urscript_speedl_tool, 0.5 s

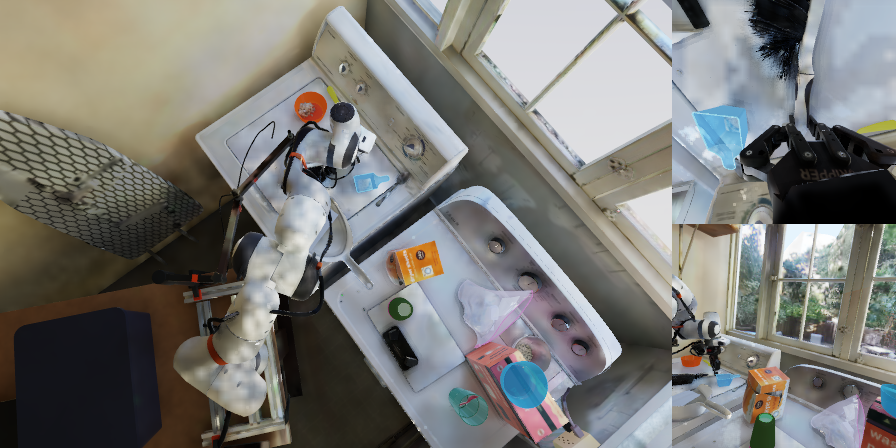R 65 1319 524, 13 99 3, -32 1 95, 26. Camera 1345, 1 98 20, 100 -1 0

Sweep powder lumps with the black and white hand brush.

speedl(in_tool([-0.001, -0.001, 0.001, 0.00, 0.01, 0.00]), a=5)
rq_move(255)
